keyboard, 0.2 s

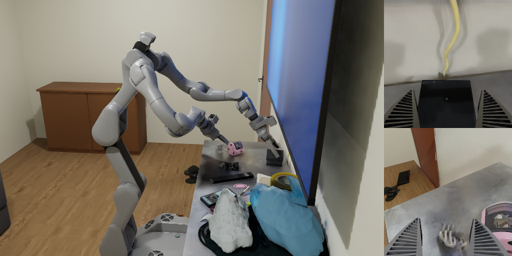R 182 828 2030, 47 67 58, 78 0 -63, 94. L 497 810 1824, 58 80 -14, -23 0 -97, 119. Base. Camera 887, 0 34 94, 100 0 0

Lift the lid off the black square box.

R> d1 f3 s1 x21 L> d2 f4 w2
